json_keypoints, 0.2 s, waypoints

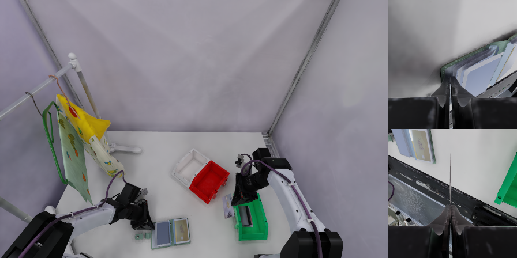R 218 -216 180, 3 55 -84, 6 -84 -55, 0. L 175 120 15, 9 -53 -84, 15 -83 54, 0. Camera -59 -36 893, 68 -3 -73, -1 -100 3
{"right": {"points": [214.6, -281.9, 280.7, 217.6, -207.7, 185.9, 218.8, -224.6, 174.9]}, "left": {"points": [165.0, 184.2, 116.0, 176.7, 111.7, 20.5, 173.7, 128.3, 9.7]}}

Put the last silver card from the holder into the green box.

{"right": {"points": [224.8, -318.4, 272.7, 217.2, -247.7, 175.6, 218.4, -264.7, 165.1]}, "left": {"points": [163.7, 183.9, 115.6, 175.3, 113.9, 18.3, 172.1, 130.7, 7.9]}}
